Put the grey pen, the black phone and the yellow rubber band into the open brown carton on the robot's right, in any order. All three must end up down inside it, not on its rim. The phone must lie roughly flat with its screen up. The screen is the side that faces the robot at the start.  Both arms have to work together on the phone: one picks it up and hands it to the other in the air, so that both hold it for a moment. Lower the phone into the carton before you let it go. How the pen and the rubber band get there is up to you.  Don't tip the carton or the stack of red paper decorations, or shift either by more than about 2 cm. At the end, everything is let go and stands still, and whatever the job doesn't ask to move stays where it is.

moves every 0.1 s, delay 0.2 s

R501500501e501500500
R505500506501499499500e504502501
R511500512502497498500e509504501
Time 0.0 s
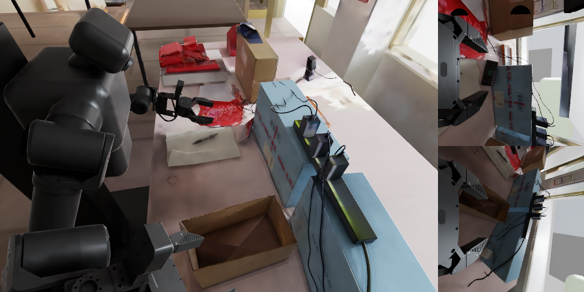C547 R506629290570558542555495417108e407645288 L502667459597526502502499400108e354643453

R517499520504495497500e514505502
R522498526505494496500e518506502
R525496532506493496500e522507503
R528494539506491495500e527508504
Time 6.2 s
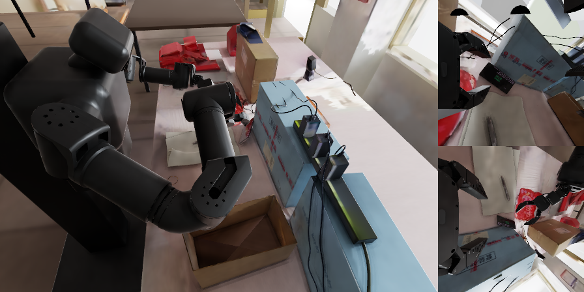C547 R515655420531578555593463501108e497603307 L527681473575549456436568465085e397635503

L508503505514512500500
L508502506514512500500
L507502505513512500500
L508501505512511499500
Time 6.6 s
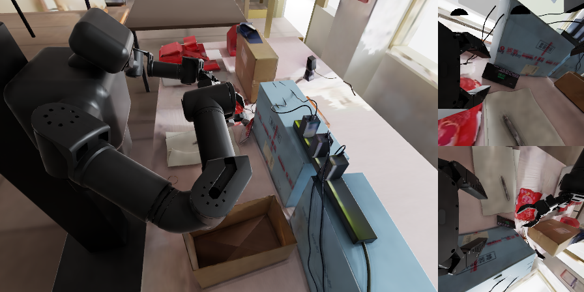C547 R515655420531578555593463501108e497603307 L529682474568558455431572489085e405632506

L506502504509508500500
L506501504509508500500
L506502503510510500500
L506501503508508500500
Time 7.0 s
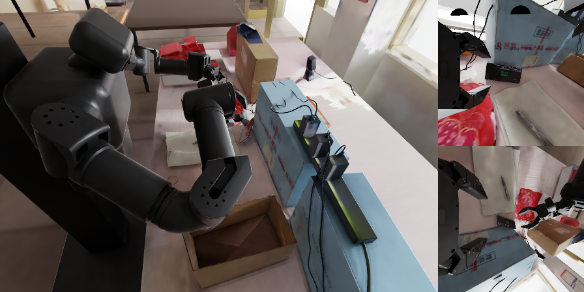C547 R515655420531578555593463501108e497603307 L531683476562565455432572510085e413630507

L505500502504503500500
L502500500
hold
hold
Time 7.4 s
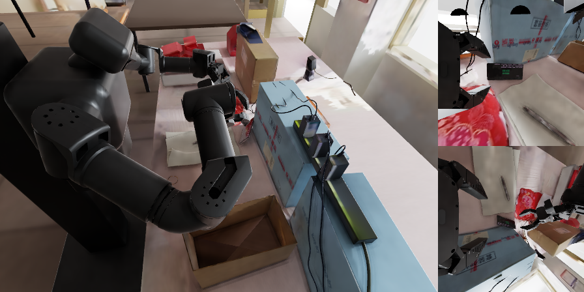C547 R515655420531578555593463501108e497603307 L532684477559568456433571520085e417630507

hold
L502502499
L504503499501499499500
L505504499
L505504498501499499500
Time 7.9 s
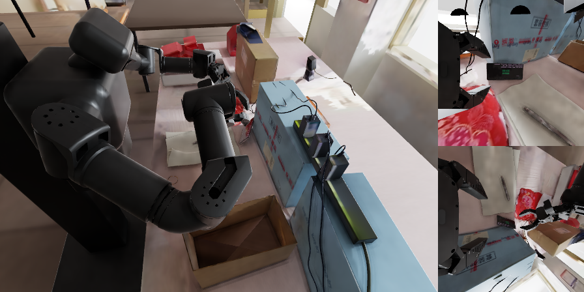C547 R515655420531578555593463501108e497603307 L533684477559568457433571520085e418630507

L505504499
L505502499501499500500
L506503499501498500500
L505503499
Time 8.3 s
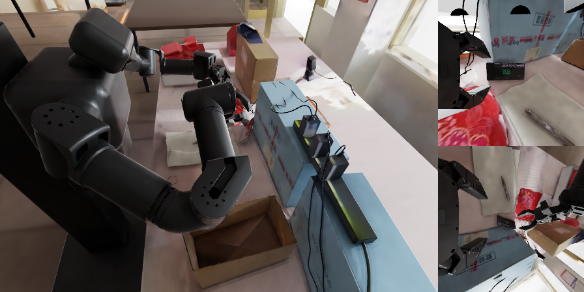C547 R515655420531578555593463501108e497603307 L535686476560568458433571520085e418631506

L505503498501499499500
L506503499
L505503498501499499500
L505503499
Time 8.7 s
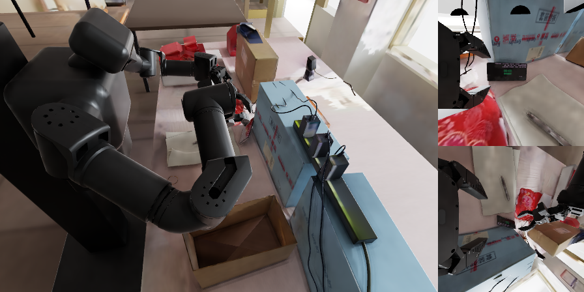C547 R515655420531578555593463501108e497603307 L537688476561569461433571520085e419633505

L506503498501499499500
L506503498
L505503499501498500500
L506504500
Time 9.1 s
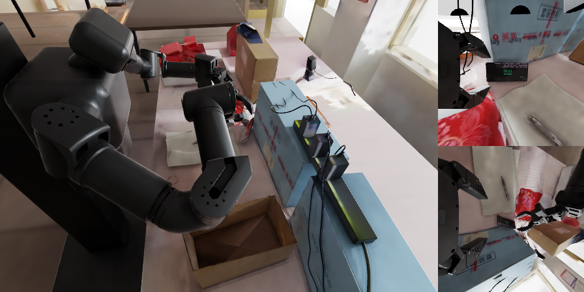C547 R515655420531578555593463501108e497603307 L539689475562569462433572520085e420634504

L505503498501499499500
L505504498
L505503498501498499500
L505504499
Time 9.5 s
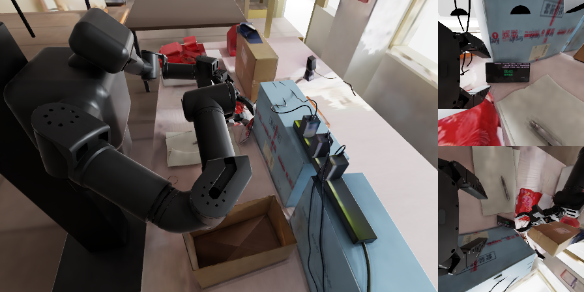C547 R515655420531578555593463501108e497603307 L541691475564569465433572520085e421635503

L502503498
L501504500
L500504500
L500505500
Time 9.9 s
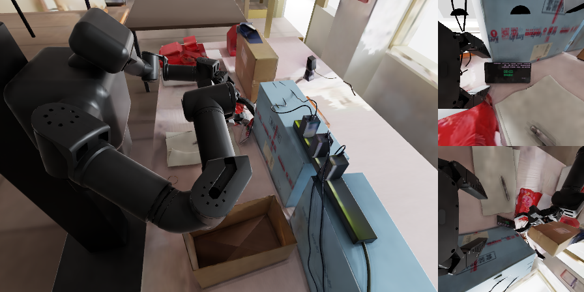C547 R515655420531578555593463501108e497603307 L542692474564569466433572520085e422636502

L500505500
L500505500
L499506500
L499507500
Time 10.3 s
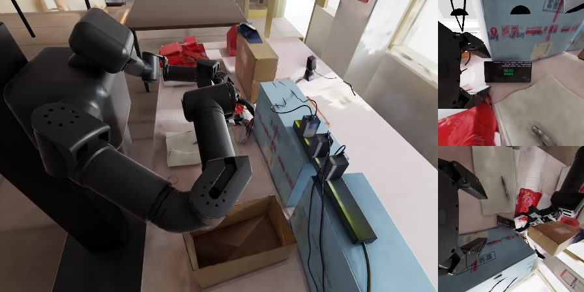C547 R515655420531578555593463501108e497603307 L542693474565568466434572519085e422636501

L500500500
L500500500500500500500
hold
hold
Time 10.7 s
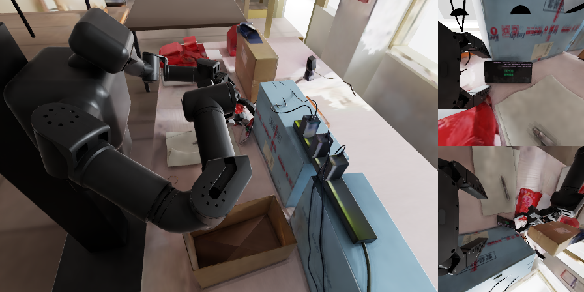C547 R515655420531578555593463501108e497603307 L543693474565568466434573519085e422636501

L498501500
L496501501
L497502501500500500489
L498504501500500500489
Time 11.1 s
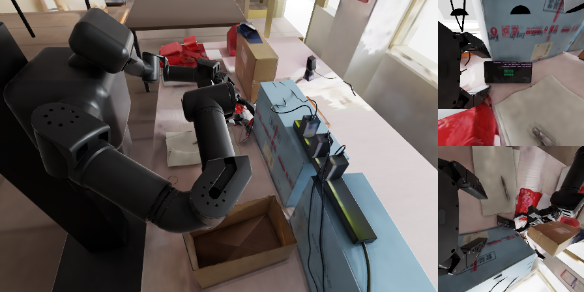C547 R515655420531578555593463501108e497603307 L542693474565568466434573519084e422636501

L499503501500500500460
L499502500500500500460
L499502500500500500460
L495505501501500502460
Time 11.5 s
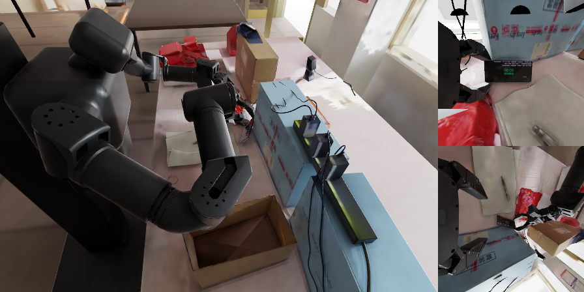C547 R515655420531578555593463501108e497603307 L543692475566566466436574519055e421636502

L494509501501500503460
L494509501500500502460
L494510501501500502460
L494511501501500503460
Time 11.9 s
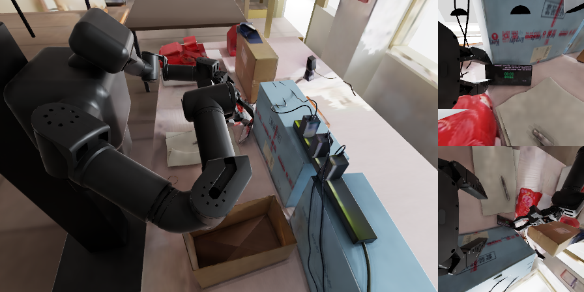C547 R515655420531578555593463501108e497603307 L543690474567566465436575519045e421636502

L494511501501500503460
L492504502
L490498502
L486490503501500503461
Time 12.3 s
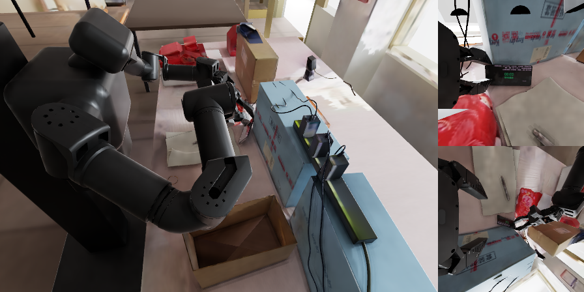C547 R515655420531578555593463501108e497603307 L543690474567566465436575519040e420635503

L484486504501500503475
L488494502501500502485
L495500500500500501491
L498502500500500500493
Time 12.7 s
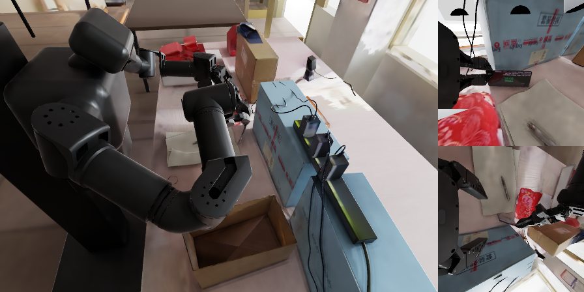C547 R515655420531578555593463501108e497603307 L539684476565568466434573519008e418633505

L498502500500500500493
L498502499500500501493
L498502499
L498502500
